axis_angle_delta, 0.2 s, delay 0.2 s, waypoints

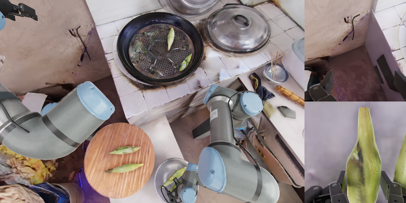R -403 -150 46, 0 0 -100, 86 52 0, 53. L 373 525 748, 50 0 -87, -3 -100 -2, 88. Camera -230 20 1221, 36 -2 -93, -7 -100 0

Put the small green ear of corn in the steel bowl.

right position: 0.0 0.0 1.0; rotation: 0.13 0.10 0.99 0.2; gripper: 5.3
